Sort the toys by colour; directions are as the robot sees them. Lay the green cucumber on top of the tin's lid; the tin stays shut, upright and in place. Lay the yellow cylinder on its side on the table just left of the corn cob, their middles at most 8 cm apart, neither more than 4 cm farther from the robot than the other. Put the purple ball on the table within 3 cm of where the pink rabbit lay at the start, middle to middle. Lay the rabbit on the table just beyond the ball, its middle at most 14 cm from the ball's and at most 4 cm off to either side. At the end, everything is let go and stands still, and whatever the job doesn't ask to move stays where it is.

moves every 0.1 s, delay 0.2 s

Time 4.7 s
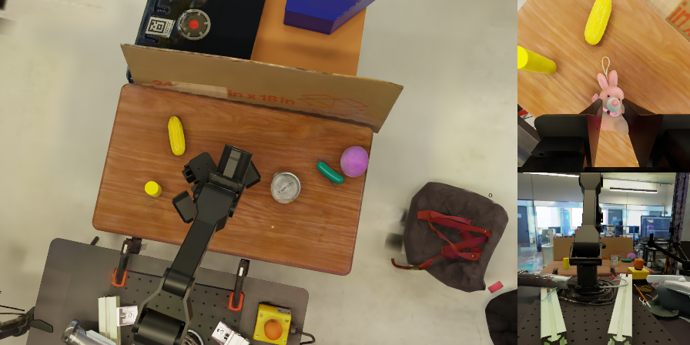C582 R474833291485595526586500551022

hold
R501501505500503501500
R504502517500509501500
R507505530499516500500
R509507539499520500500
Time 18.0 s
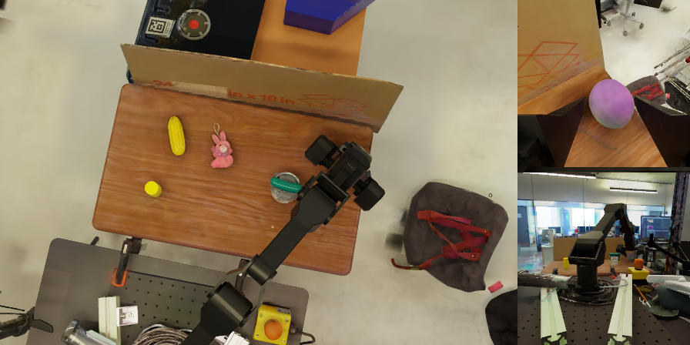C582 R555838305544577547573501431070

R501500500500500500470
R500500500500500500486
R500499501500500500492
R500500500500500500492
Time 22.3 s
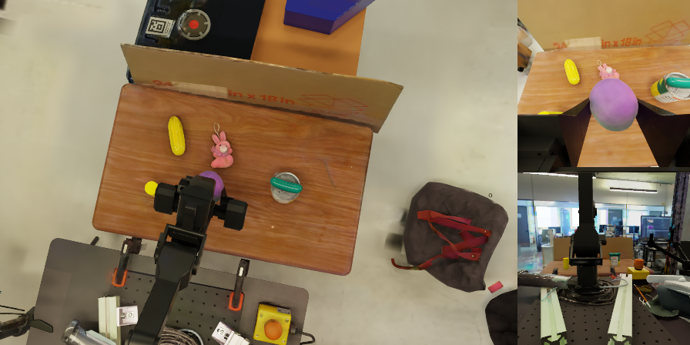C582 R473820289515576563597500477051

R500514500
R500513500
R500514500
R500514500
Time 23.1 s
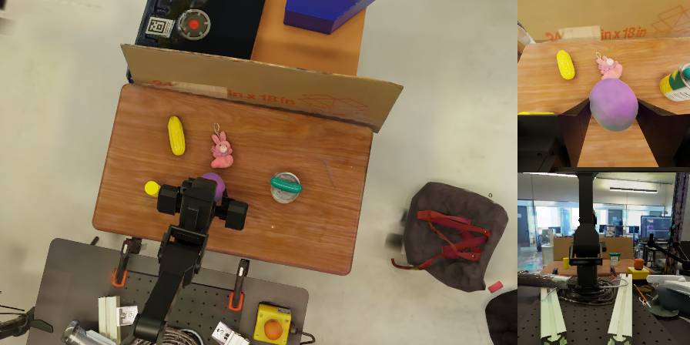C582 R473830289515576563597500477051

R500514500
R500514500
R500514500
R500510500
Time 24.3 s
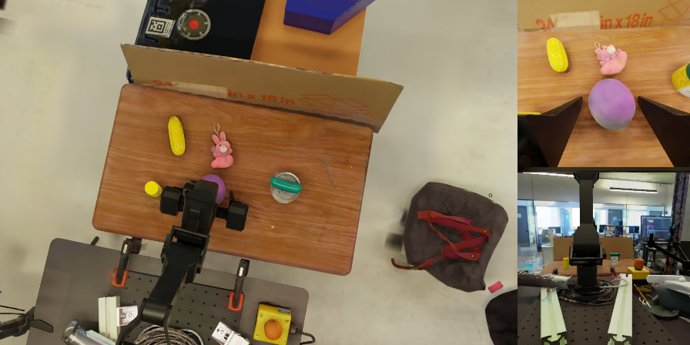C582 R473837289515576563597500477084

R496465481
R492471486503492500475
R489481494507485500475
R492492498505488500490
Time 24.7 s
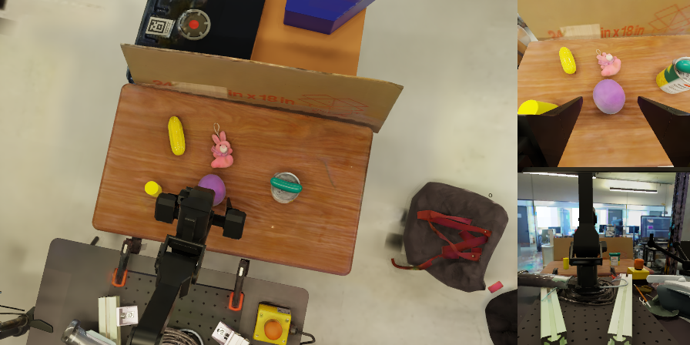C582 R471824283511574566598501483060

R496498499502496500510
hold
hold
hold
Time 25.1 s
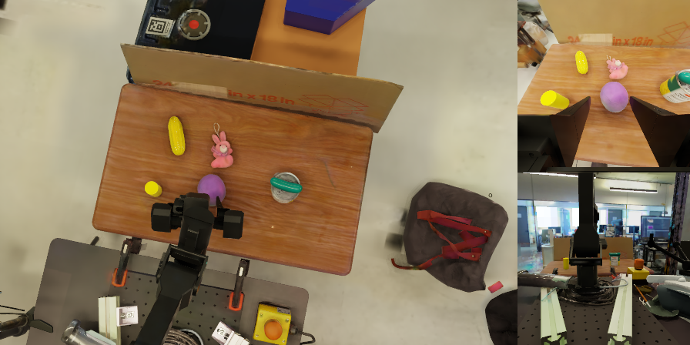C582 R469823283506572569599502490060

hold
R494501501501497500500
R479502503504491500500
R460504504508484500500
R446504502511478500500
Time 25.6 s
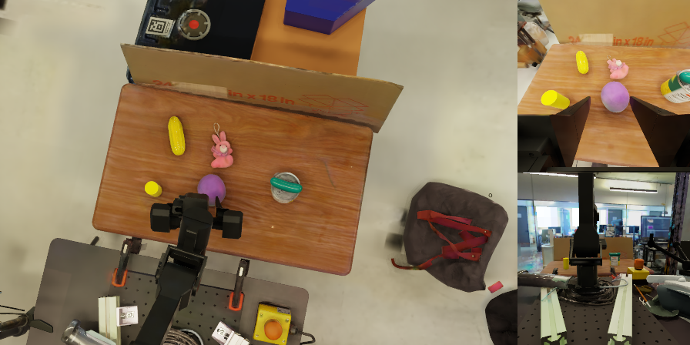C582 R466823283503571571600502494060

R444503497512477500500
R451502493510480500500
R468500494507487500500
R487500498503494500500
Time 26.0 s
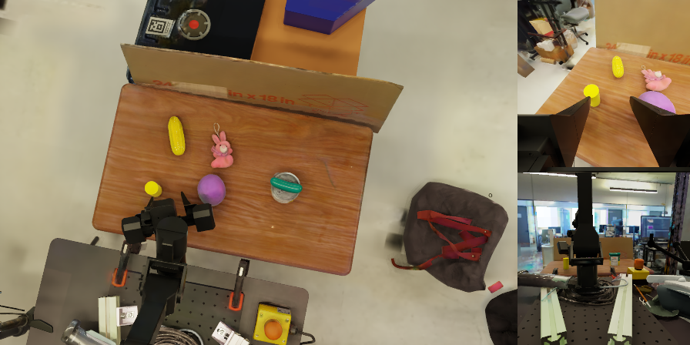C582 R445825283480559578597501524060

R497500500
hold
hold
hold
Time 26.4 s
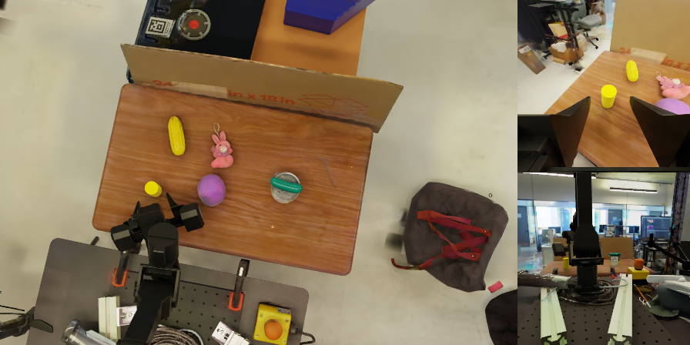C582 R442825282476557579596501529060

hold
R500504503
R499508506
R497510508
R498510509
R498510508
R498510508
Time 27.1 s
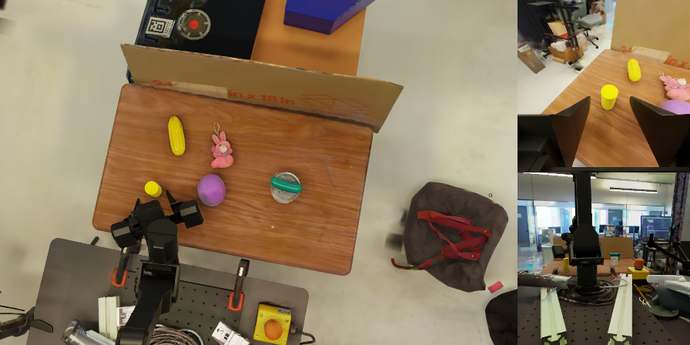C582 R441829285476557578596500529060

R497511508
R497511508
R498510508500500500486
R498509507500500500486
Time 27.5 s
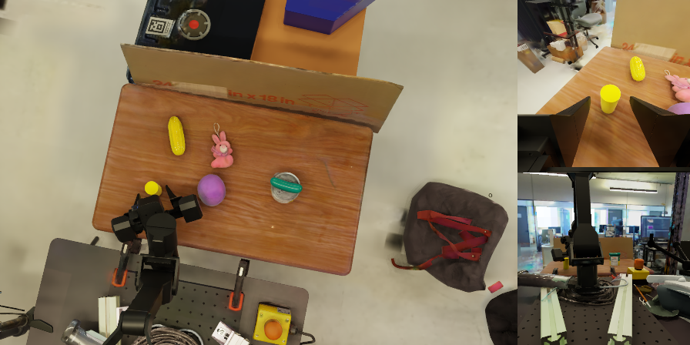C582 R440833288476557578596500529060

R499505504500500500469
R499501502500500500476
R499500501500500500484
R500501500500500500494
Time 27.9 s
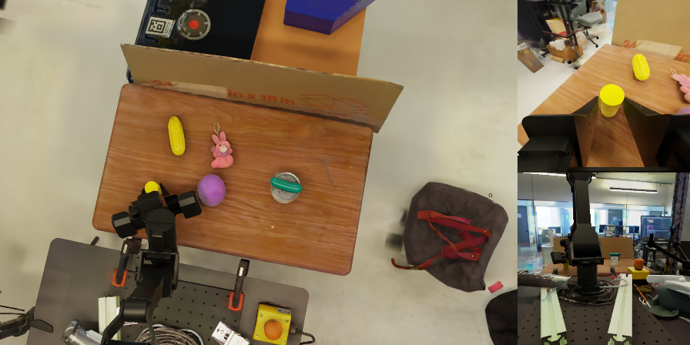C582 R440835290476557578596500529026

R500500500500500500493
R500500499500500500493
R500493499
R500486499
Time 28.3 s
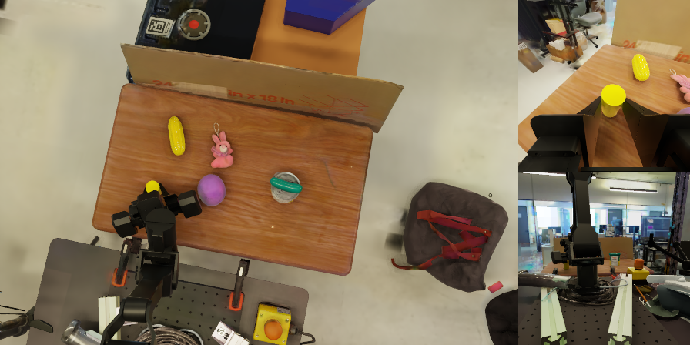C582 R440835290476557578596500529026

R498473512500495494490
R497464524500489488490
R497459530500486484504
R496461527499487484500
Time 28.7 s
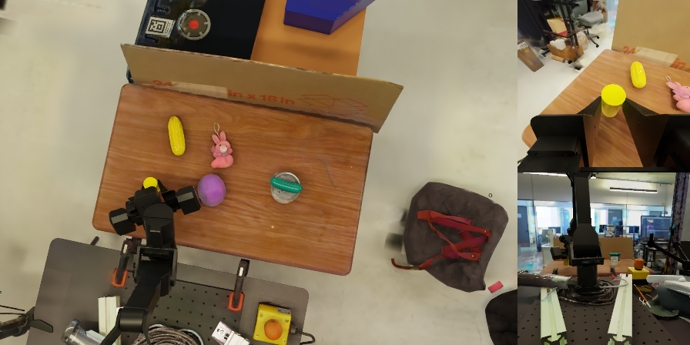C582 R439824296475560576592491538025

R497476516506479474500
R499492505512471464500
R500501500515467459490
R500500500515467459490
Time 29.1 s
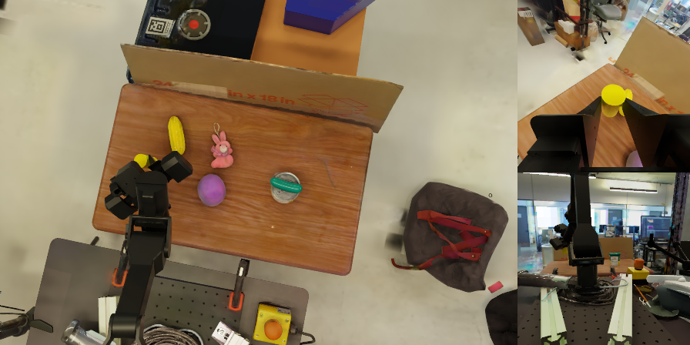C582 R438816302474563573570461559026

R500500500515467459504
R500501500514467459500
R500500500514468460500
R500499500515468460490
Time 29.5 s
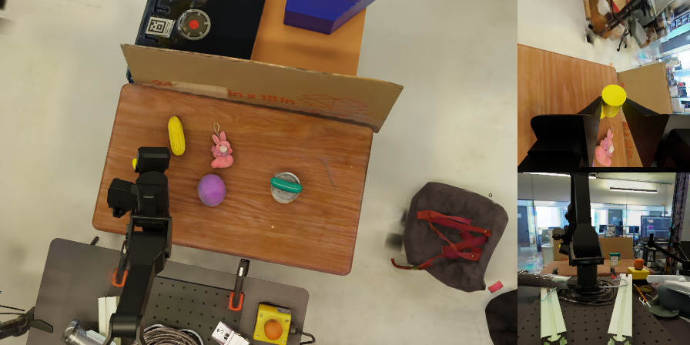C582 R438816302474564573496424565026

R500499500509480476490
R500500500503493492490
R499500500500501500504
hold
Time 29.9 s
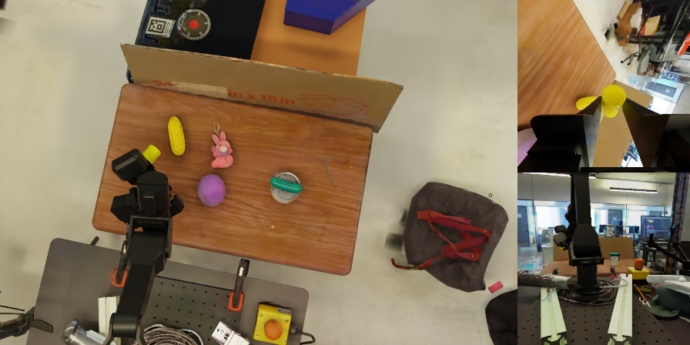C582 R438816302474564573461424552025

hold
hold
R500500500500500500490
hold
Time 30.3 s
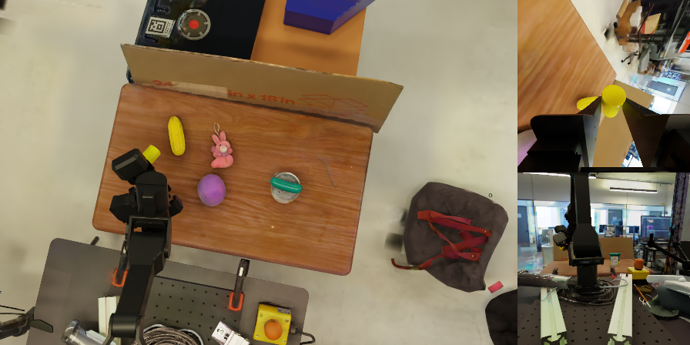C582 R438816302475564573461424552026

R500500500500500500504
R501502503500499497500
R501509511498498490500
R501517522496496480490
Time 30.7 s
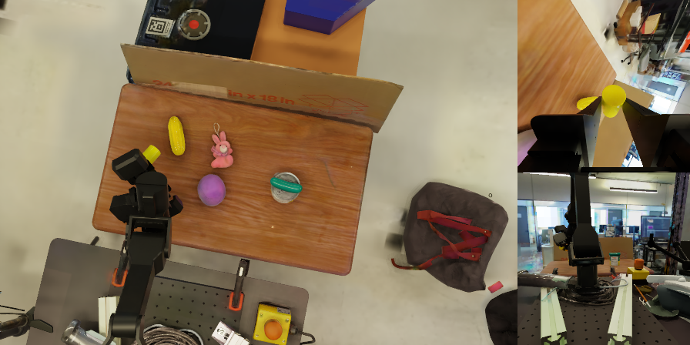C582 R438817303476565572458426552026

R501524529493494471490
R501528531492491465490
R500530529490489463504
R498529525489488463500
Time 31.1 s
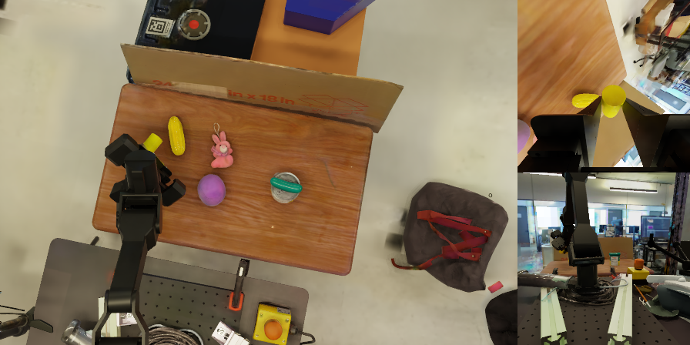C582 R439826312493576565432449552025

R496524520489488467500
R497519514491490473500
R498511508494494483490
R500505503498498493490
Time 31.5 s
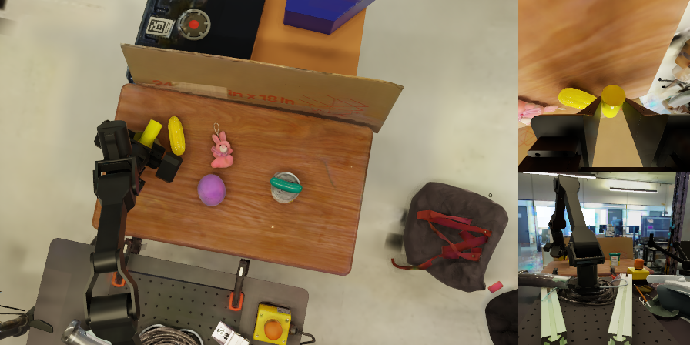C582 R437836320519582554409493541026

R501501501500500499504
hold
hold
R499499500500500500490
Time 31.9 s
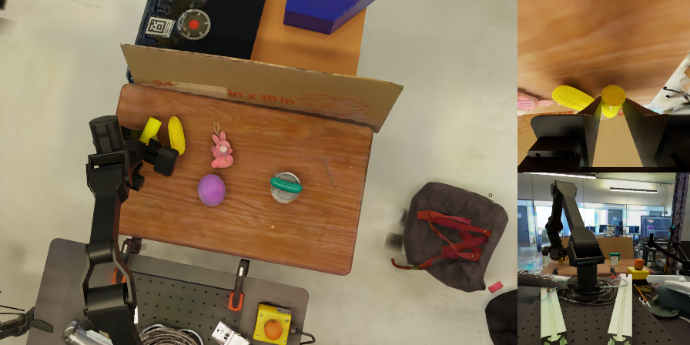C582 R437838320523582553408500540026

hold
R500505501500500500504
R500510501
R500510500
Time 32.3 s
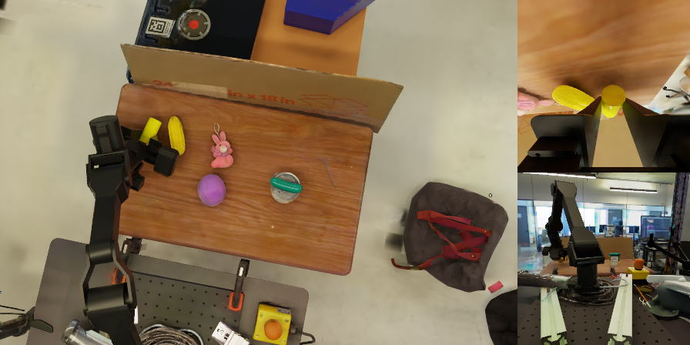C582 R437838321523582553408500540025

R501507499499500500490
R500503500500500500516
R500501500500500500517
R499499499500500500512
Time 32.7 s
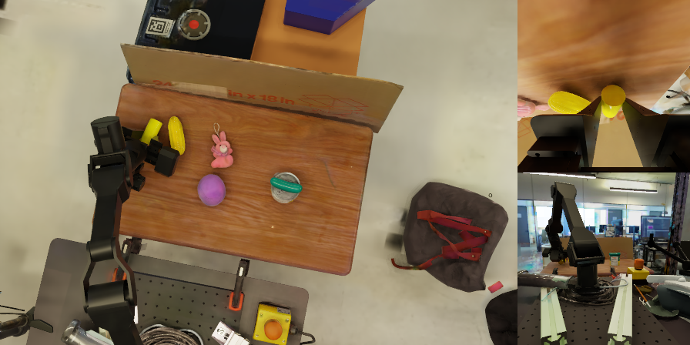C582 R437841321522582553408500540029

R500499498
R499493496
R498487494
R497483493
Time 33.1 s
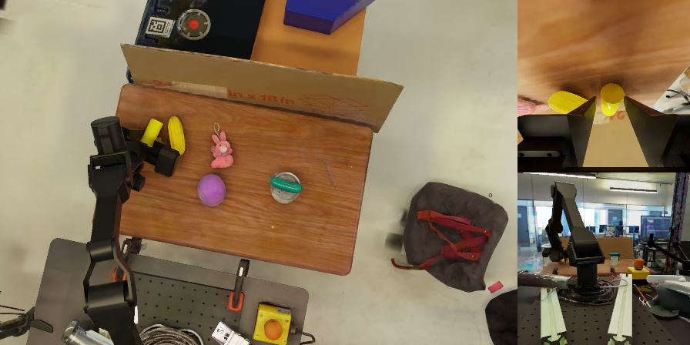C582 R437838320522582553408500539042

R497484493
R498476489500500500540
R497469485500500500540
R498464484500500500530
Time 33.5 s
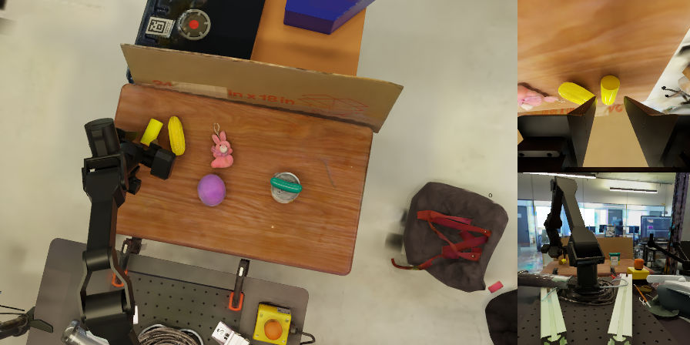C582 R436830316522582553408500539066

R497465483499500500508
R498480490
R500494497
hold
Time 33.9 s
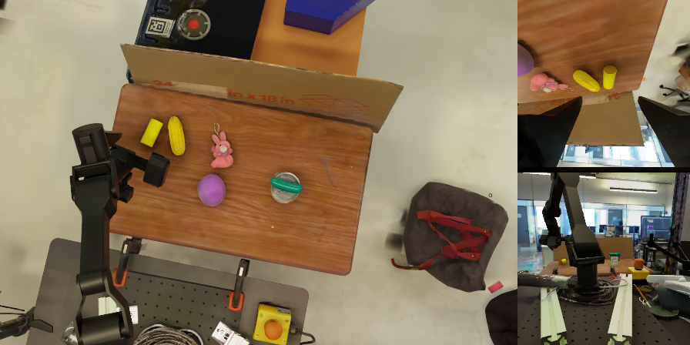C582 R435818312522582553408500539086

hold
hold
hold
hold
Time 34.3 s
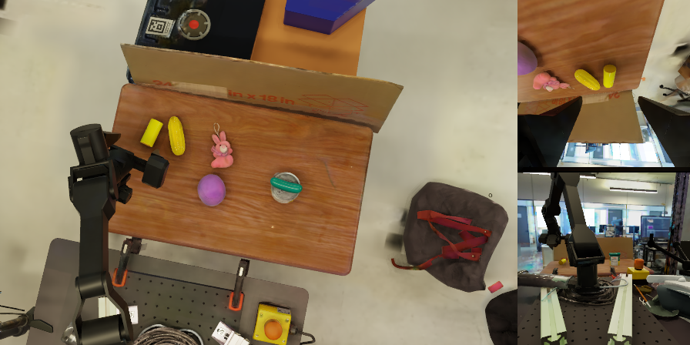C582 R435819312522582553408500539086

hold
hold
hold
hold
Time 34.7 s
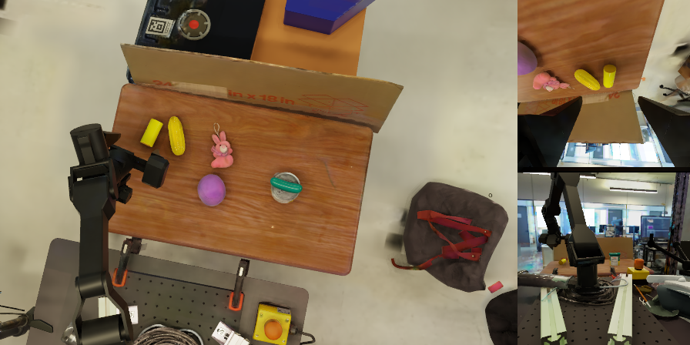C582 R435819312522582553408500539086

hold
hold
hold
hold
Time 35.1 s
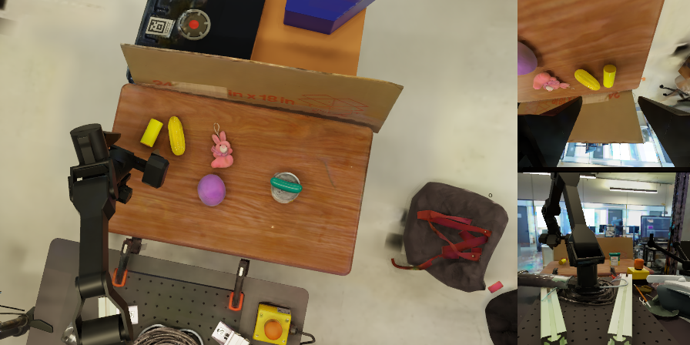C582 R435819312522582553408500539086

done
